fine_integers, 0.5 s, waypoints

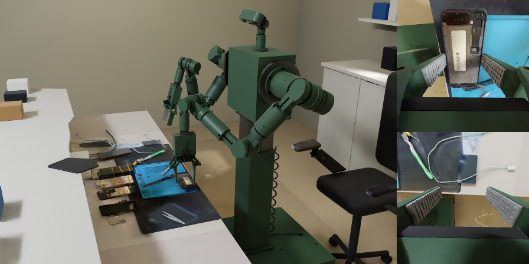R 315 -440 113, 29 0 -96, -1 -100 -1, 85. L 383 81 26, 0 0 -100, 100 -6 0, 70. Camera 901 1677 860, -32 -88 -34, -94 34 0
31513,-43973,11301,-31036,224,-4550,8520,38346,8093,2635,22851,21503,-31,6951

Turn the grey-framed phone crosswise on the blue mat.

31513,-43973,11301,-31036,224,-4550,8520,38243,7963,2116,22844,21522,-76,5919
